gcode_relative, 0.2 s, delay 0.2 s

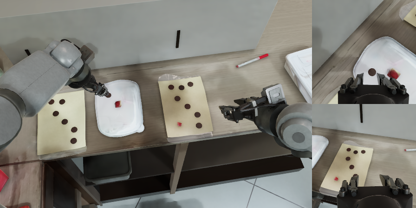R 497 -255 154, 62 17 -77, 26 -97 0, 53. L 676 128 39, 23 -26 -94, -76 -64 -1, 35. Camera 118 27 916, 48 -8 -88, -16 -99 0

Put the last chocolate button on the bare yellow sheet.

T2 G91 G1 X-0.3 Y-0.6 Z-0.2 A0.0 B0.0 C0.0 S35.8
